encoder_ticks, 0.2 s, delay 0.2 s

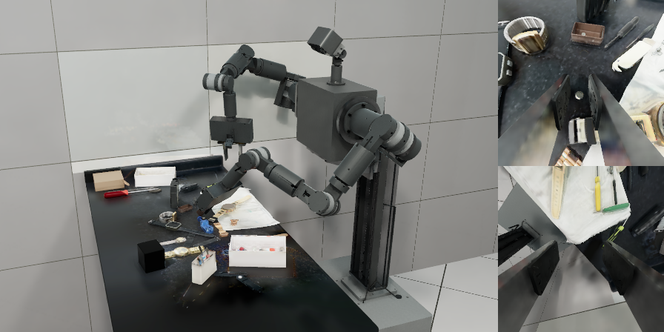R joints 18 99 143 51 -51 83 -7, 357 -132 153, -9 -14 -99, 82 -58 0, 50. L joints -127 -94 145 -84 -27 68 -3, 528 37 25, 36 -54 -76, -83 -56 0, 19. Camera 946 1680 811, -32 -88 -34, -94 34 0
2248,3173,3671,2627,1467,2990,1972,50,605,978,3694,1089,1744,2820,2009,19

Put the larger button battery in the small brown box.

2245,3173,3669,2629,1466,2988,1974,50,612,980,3694,1090,1749,2811,2011,19
